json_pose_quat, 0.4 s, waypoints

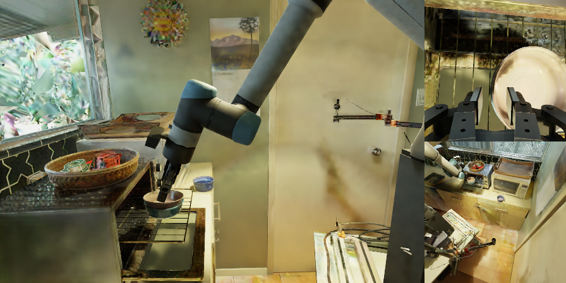R 723 68 234, 40 -6 -91, 14 -98 13, 25. Camera 512 642 496, 13 -97 -21, -99 -12 -4
{"arm": {"position": [0.723, 0.068, 0.234], "rotation": [0.050, 0.974, 0.084, 0.203], "gripper": 0.025}}

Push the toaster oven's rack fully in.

{"arm": {"position": [0.633, 0.032, 0.211], "rotation": [-0.011, 0.904, 0.057, 0.423], "gripper": 0.001}}
